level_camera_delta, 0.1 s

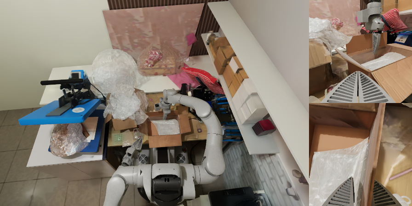R 45 1271 706, -11 99 -3, -20 0 98, 34. L -140 1230 487, 38 26 89, 91 9 -41, 0. Camera 1359, -2 83 56, 100 3 0

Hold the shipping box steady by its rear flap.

R502499502500500500501 L500500500
